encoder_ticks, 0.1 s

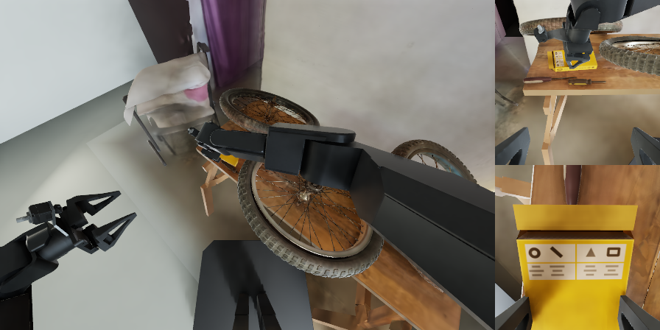R joints -53 -8 88 -58 -36 -13 72, 585 132 110, 39 -4 -92, 81 -47 36, 62. L joints -30 -22 45 103 52 -74 -33, 324 333 238, 71 -64 -29, -67 -74 1, 79. Torso joints 40. Base. Camera 218 24 619, 50 0 -87, 0 -100 0
1441,1953,3049,1389,1640,1898,2869,62,1708,1795,2556,3225,2635,1201,1674,79,40,0,0,2048

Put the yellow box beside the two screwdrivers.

1451,1953,3054,1462,1641,1932,2805,57,1708,1795,2556,3225,2635,1201,1674,80,40,0,0,2048
